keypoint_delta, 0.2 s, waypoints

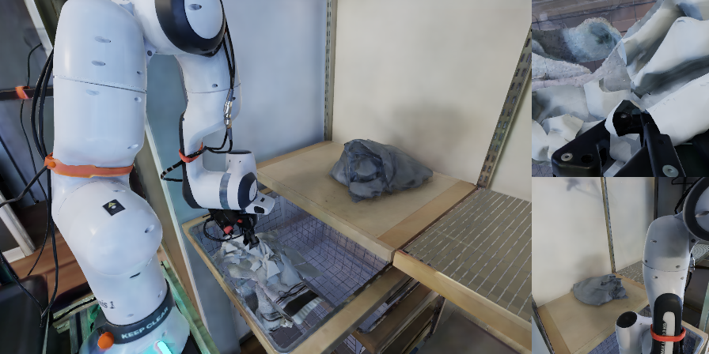R -100 598 651, -3 100 -4, -43 3 90, 10. Camera 415, -3 45 89, 100 8 0

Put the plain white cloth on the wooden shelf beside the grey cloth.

R495421488499500512507499494
